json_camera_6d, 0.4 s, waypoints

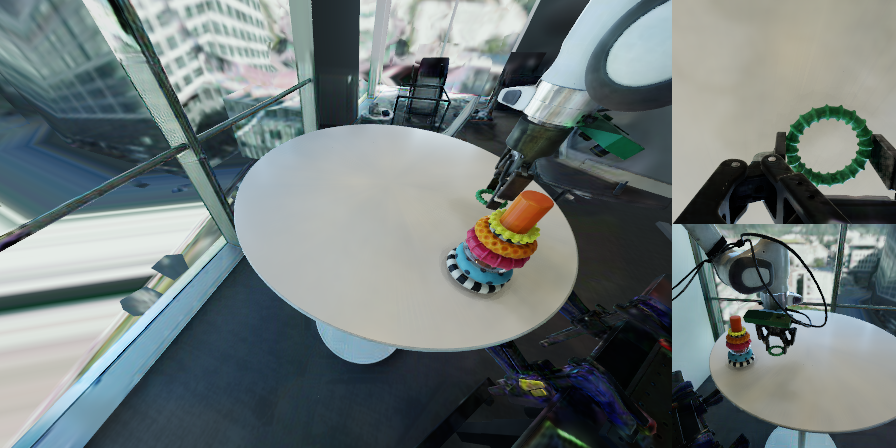R 350 -59 470, -3 69 72, -45 64 -63, 63. Camera 378, 1 -69 -72
{"arm": {"position": [0.350, -0.059, 0.470], "rotation": [0.893, 0.340, -0.294, -0.449, 0.635, -0.628], "gripper": 0.063}}

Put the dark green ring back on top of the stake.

{"arm": {"position": [0.347, -0.121, 0.374], "rotation": [0.883, 0.342, -0.321, -0.469, 0.635, -0.614], "gripper": 0.024}}
